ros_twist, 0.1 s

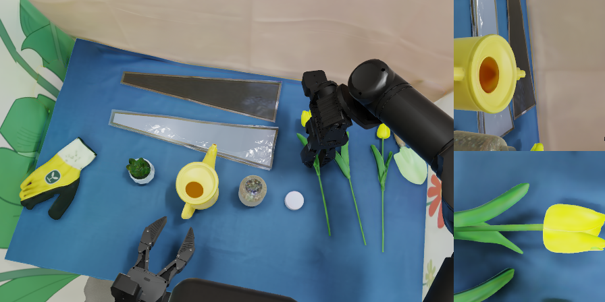R 435 -160 53, -19 -7 -98, 32 -95 1, 20. L 209 133 127, 90 -20 -38, -21 -98 0, 56. Camera 154 12 1011, 27 5 -96, 18 -98 0

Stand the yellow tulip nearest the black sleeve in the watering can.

right_twist: {linear: {x: 0.000, y: 0.004, z: 0.026}, angular: {x: 0.00, y: 0.00, z: 0.00}}
right_gripper: {position: 0.000}
left_twist: {linear: {x: 0.000, y: 0.000, z: 0.000}, angular: {x: 0.00, y: 0.00, z: 0.00}}
left_gripper: {position: 0.056}
